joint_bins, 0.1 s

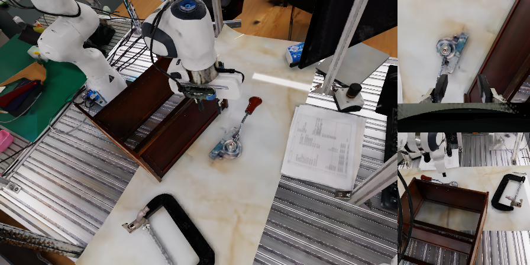R joints -1 13 -5 -115 1 128 118, 588 -68 214, 1 -1 -100, -99 -17 -1, 50. Camera 857 -437 795, -38 40 -84, 88 44 -19

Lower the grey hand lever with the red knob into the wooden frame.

127 135 129 133 128 130 116 159
